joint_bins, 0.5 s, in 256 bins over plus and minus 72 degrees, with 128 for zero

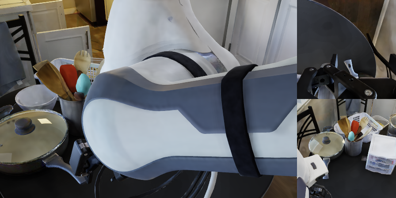R joints 17 -44 18 -161 18 133 13, 310 219 296, 20 15 -97, -16 98 12, 88. Camera -49 302 702, 76 -33 -56, -40 -91 0

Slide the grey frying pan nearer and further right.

122 158 129 142 121 139 122 172
